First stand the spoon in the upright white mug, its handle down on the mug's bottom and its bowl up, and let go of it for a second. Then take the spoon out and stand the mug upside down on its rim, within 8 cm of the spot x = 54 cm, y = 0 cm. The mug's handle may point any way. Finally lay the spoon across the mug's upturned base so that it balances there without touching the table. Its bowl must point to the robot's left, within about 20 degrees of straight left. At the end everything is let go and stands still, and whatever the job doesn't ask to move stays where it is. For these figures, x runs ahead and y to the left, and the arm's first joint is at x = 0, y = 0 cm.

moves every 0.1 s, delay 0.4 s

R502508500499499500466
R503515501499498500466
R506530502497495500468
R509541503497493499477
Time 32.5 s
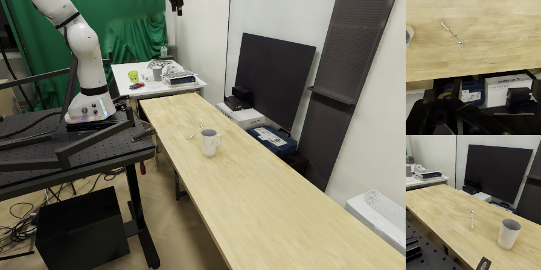C529 R467505562504598520462483591084e356443495

R509545503496493499486
R510548503495492499495
R510548502495492499500
R510549502495491498500
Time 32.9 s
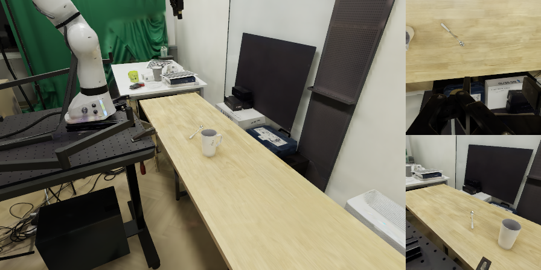C529 R468510562502598519460483590055e358443496

R508536501496493498500
R507537501496493498500
R508538502496492498500
R509544502496491498500
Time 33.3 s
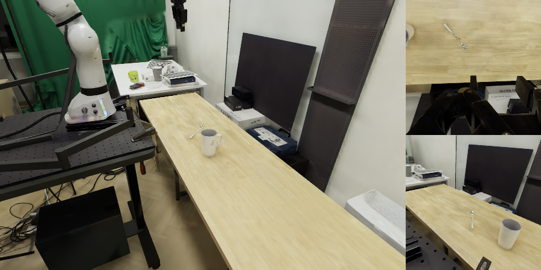C529 R471525563501599516454486588050e363442499

R507536502496493499500
R508538502496493499500
R509539502496492499500
R510544502496491499500
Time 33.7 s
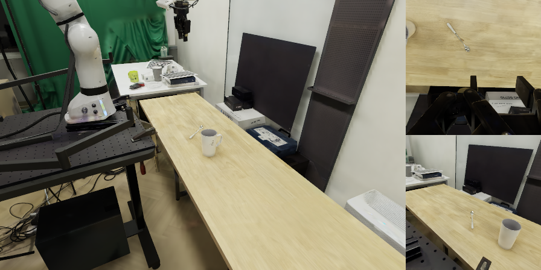C529 R473536564500599513449489585050e369441502

R507535501496493499500
R508538502496493499500
R509539503496492499500
R509544503496491499500
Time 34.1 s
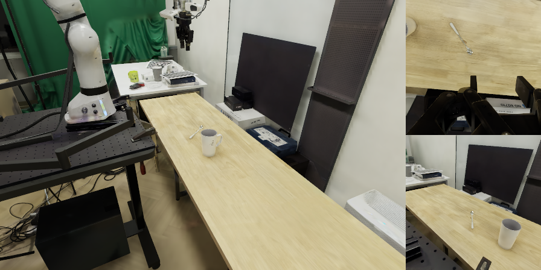C529 R475547564499600509444492582050e376441505

R507536502497492499500
R508538502497492500500
R509539502496492500500
R510544503496491499500
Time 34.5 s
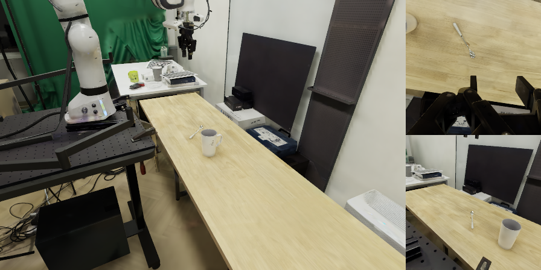C529 R477558565498600506439494579050e383442509

R509534504497493499500
R510536505497492500500
R512538505496492500500
R514542505496491500500
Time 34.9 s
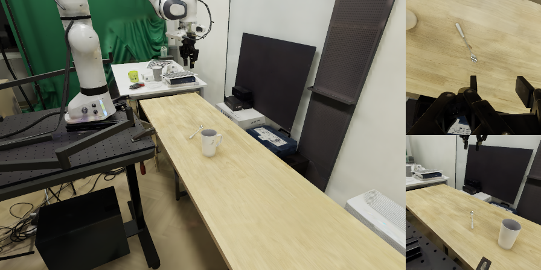C529 R479570565497600503434496575050e391443514

R513534505497493500500
R513537506497493500500
R514539506497492500500
R515543506497491500500
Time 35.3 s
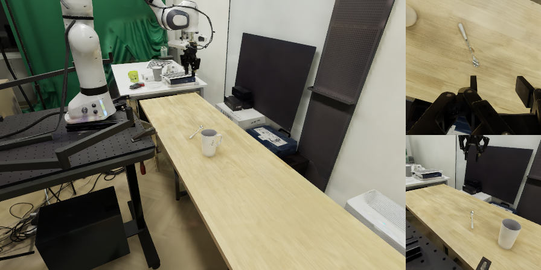C529 R480581566496600499430498571050e399446519

R513535506497492500500
R513537506497492501500
R514539506497492501500
R515544506497491501500
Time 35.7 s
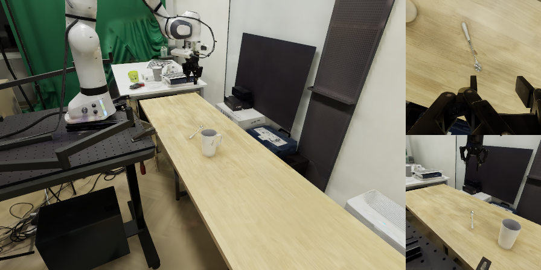C529 R482593566495600496426499567050e407451524

R513535506497493500500
R513538506497493500500
R514540506497492500500
R515545505497491501500
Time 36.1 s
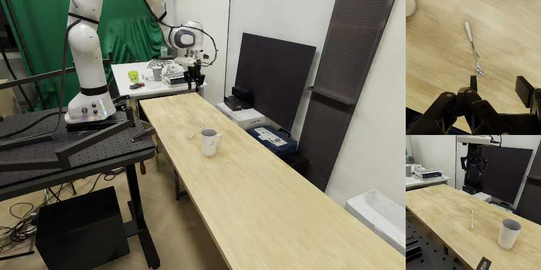C529 R484604567494600493421499562050e415457529

R513536504497493500500
R514539504497492501500
R515541504497492501500
R516544504497491501500
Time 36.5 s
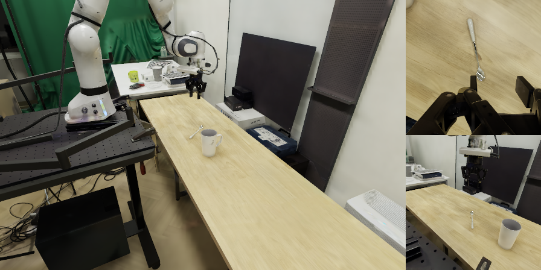C529 R486615568493599490418500557050e422464533

R514536503497493500500
R513536502497493500500
R513532502497493500500
R513529502497493499500
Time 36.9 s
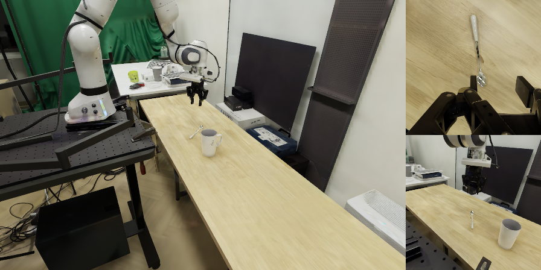C529 R487626569491599487415499552050e428472537

R512526501498494499500
R511522501498495499500
R510517500498495499500
R510514500498496499500
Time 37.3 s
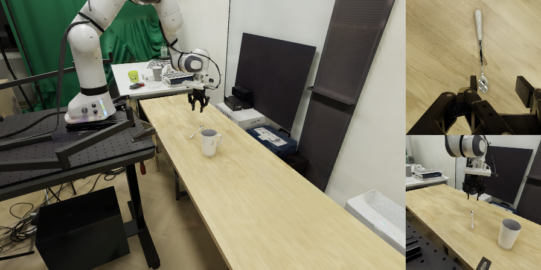C529 R489636569490598485412498548050e433480540

R509511500498496499500
R508511500498496499500
R507510499498496499500
R507511499498496499500
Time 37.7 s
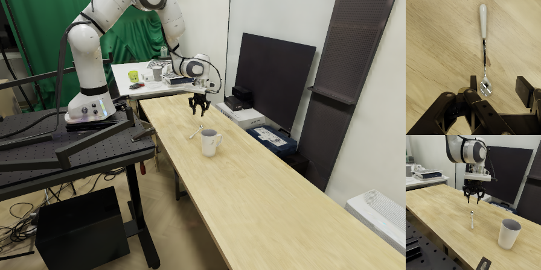C529 R490642570490598483411498545050e435485542

R506508498498497499500
R506505498498497499500
R506503498499497499500
R506501498
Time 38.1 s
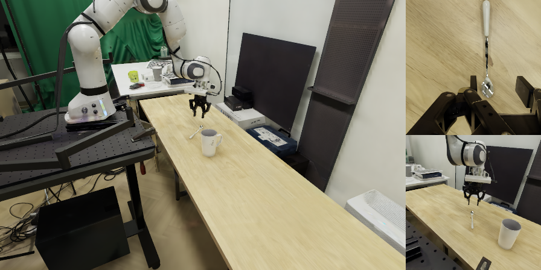C529 R490645570490598483410498544050e436488543

R506500498
R505500498
R504500499
R502501499
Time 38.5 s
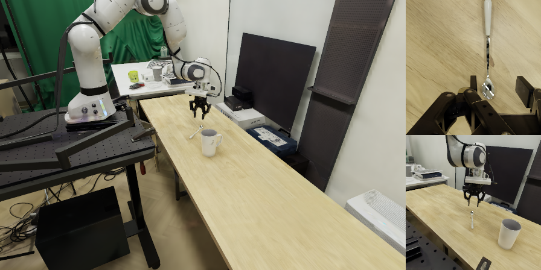C529 R491646570490598482410498543050e437489544

hold
hold
hold
hold
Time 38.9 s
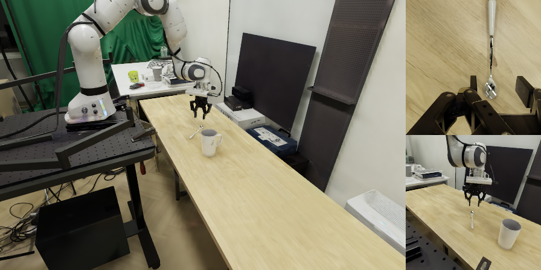C529 R492646570491598482409499541050e437490544

hold
R501504504
R502509508
R503521514
R504529518
R503530517
R503530516
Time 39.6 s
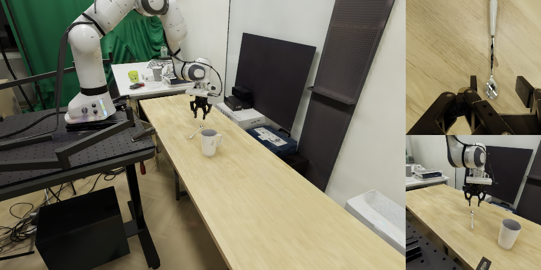C529 R492647570491598481409500541050e437491545

R502527513
R502523511
R502520510500503500500
R501516509500503500500
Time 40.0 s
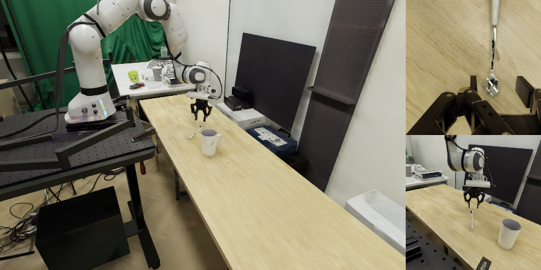C529 R493654574492598481408500539050e438497547

R501513507500503500500
R500512505500504500500
R499511504500504500500
R499510503500504500500
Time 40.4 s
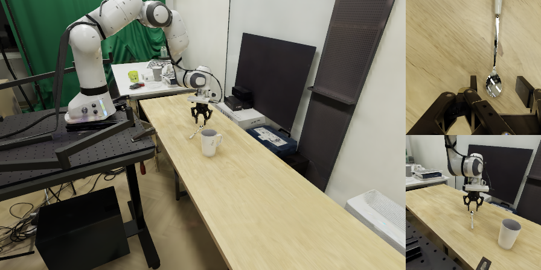C529 R493660576492598480407500538050e439503549

R498508502500504500500
R498507502500504500500
R498504502500503500500
R499503502501503500500
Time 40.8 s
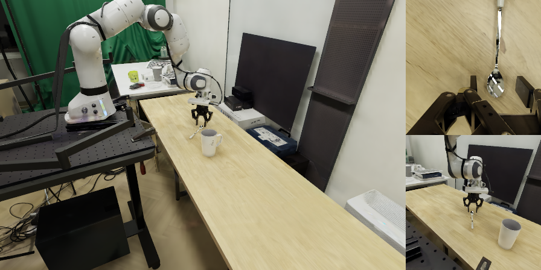C529 R494664577492598480407500538050e439506549

R499501503501503500500
R499501502501503500500
R499500502500503500500
R498501502500503500500
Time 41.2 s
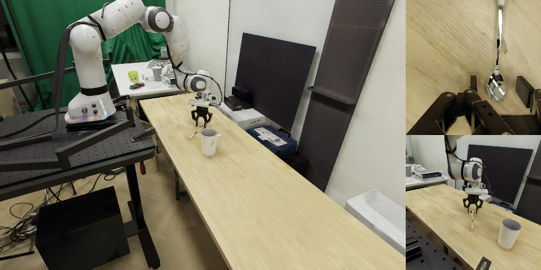C529 R493665576492598480407500538050e440508549

R498501502500503500500
R498501502
R498500502
R498500502
R499500502
hold
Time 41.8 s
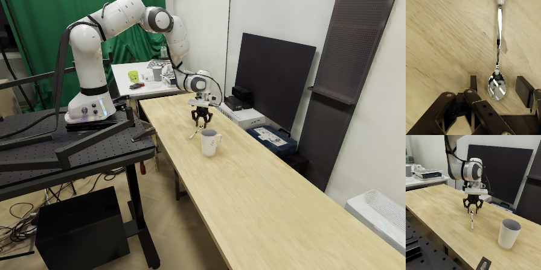C529 R494665577492598480408500540050e440508550

hold
hold
hold
R499500500500500501460
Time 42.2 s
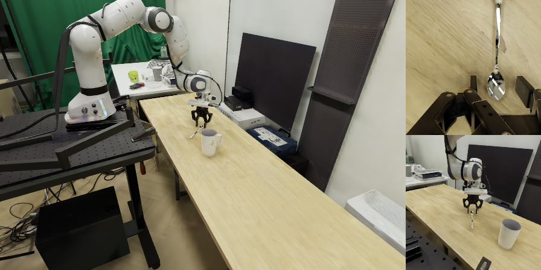C529 R493665577492598480408500540050e440508550

R499499500500500501460
R499499500500500501460
R499499499500501501462
R499499499500500501471
R499499499500500501478
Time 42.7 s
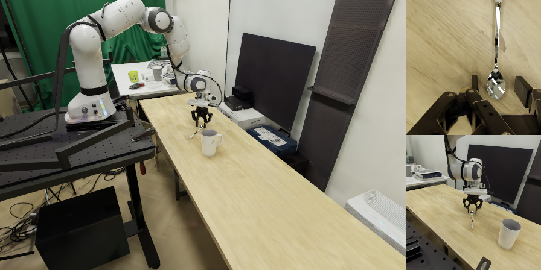C529 R493665577492598481408500540038e440508550

R500499499500500500478
R500499499500500500478
hold
hold
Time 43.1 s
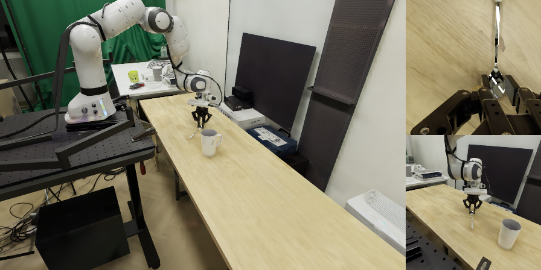C529 R493665577491598481409500541022e440508549

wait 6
R500492499503499500490
R500484499505498500490
R500465496511496499490
R500447493516495499490
R498431485521493499490
R496419478523492498490
R494415470524492497490
R490436474517494497490
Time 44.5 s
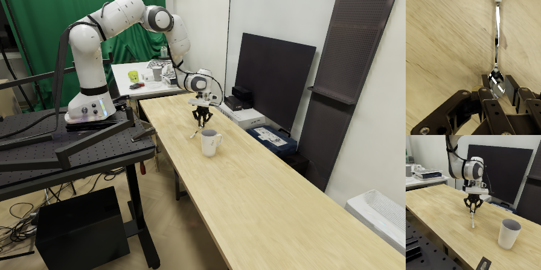C529 R495661578492599488408498539022e441503543

R488438473517493497490
R488440473518492496490
R491434471521491495490
R496430461523492493490
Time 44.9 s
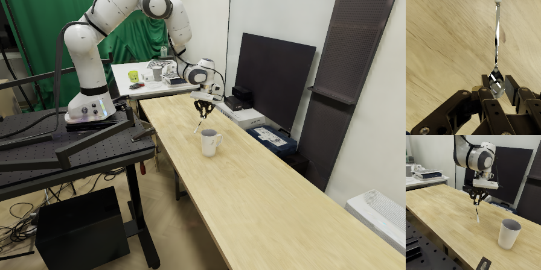C529 R499641572493599510406490532022e443488525

R499429454523492492490
R500432450522492492490
R499436450522492492490
R499441450522492492490
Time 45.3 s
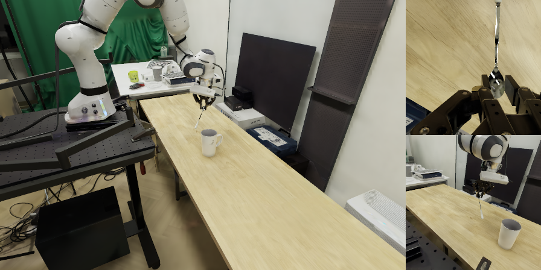C529 R498624565493595530404486523022e439477501

R501445450522493491490
R504457454520494492490
R506467460519495492490
R508475467518496493490
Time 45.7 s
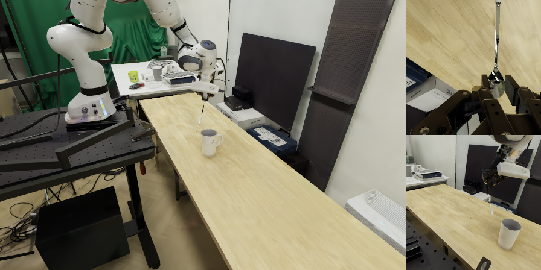C529 R501604549497586552402488513022e428472473

R508483482514497494490
R511490485512497495490
R512495486511498495490
R512497485510498496490
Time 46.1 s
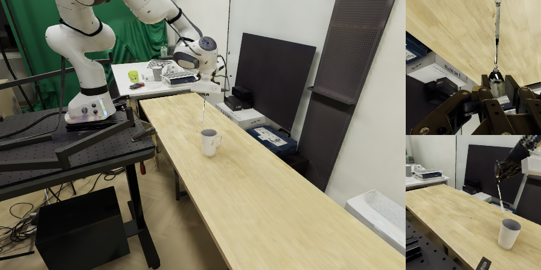C529 R501593533498575566400492506022e415473455

R512498484509498496490
R511500484508499496490
R510501487506499497490
R509503489504499497490
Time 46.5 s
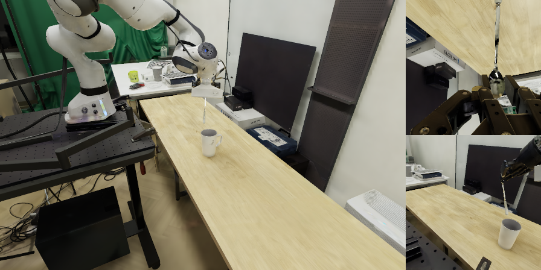C529 R502591528499568573400495503022e411478447

R508506490503499498490
R507508490503499498490
R506509489503499498490
R506508490502499498490
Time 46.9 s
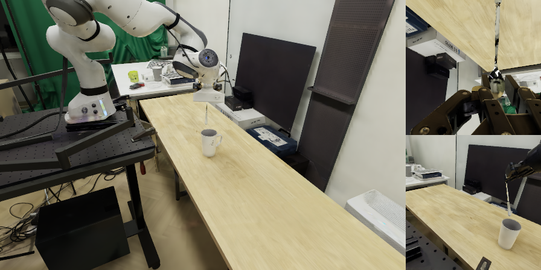C529 R503590525500563578400498502022e409483442

R505507492
R505505494
R504505495
R504505495
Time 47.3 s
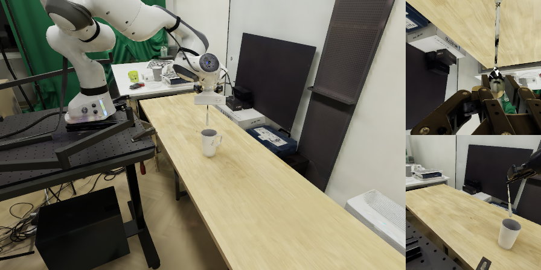C529 R504591523500560580400499501022e409486441

R504505495
R503505495
R502504497
R502503499
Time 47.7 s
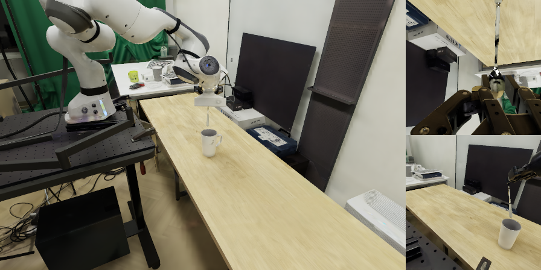C529 R504591523501559581400499501022e409487440

R501502501
hold
hold
hold
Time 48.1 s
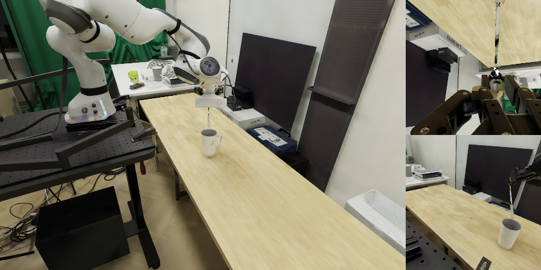C529 R505592521501559581400500501022e409487440

hold
hold
hold
hold
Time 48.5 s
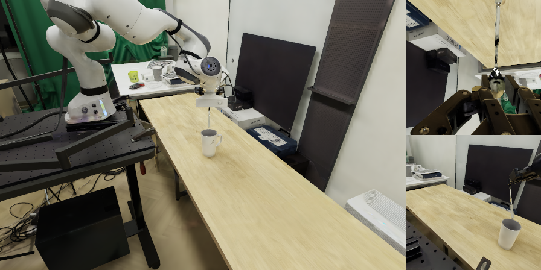C529 R505592522500560580400500501022e410487440

R499506498
R499511497
R500525495
R501537495
R503532498
R505537499
R507540498
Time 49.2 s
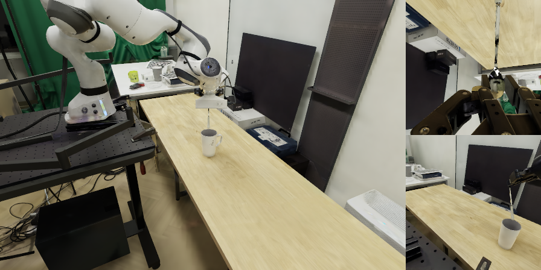C529 R504595520500560580400499501022e410489440

R507537497
R507540497
R507538498
R507536498
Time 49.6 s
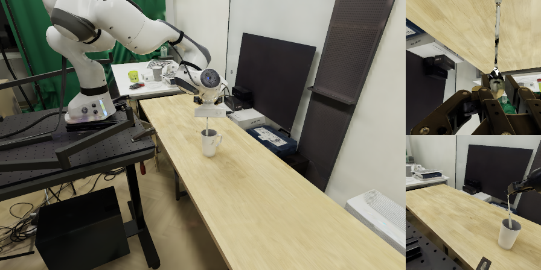C529 R503605518499560580400498500022e413494439

R507532499
R506527500
R506523501
R506518501
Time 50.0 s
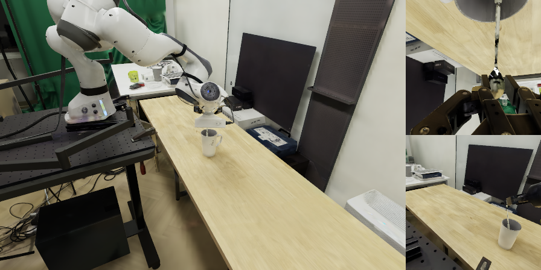C529 R503616516499560580400498500022e416501438

R505515502
R505513502
R504513503
R504512503
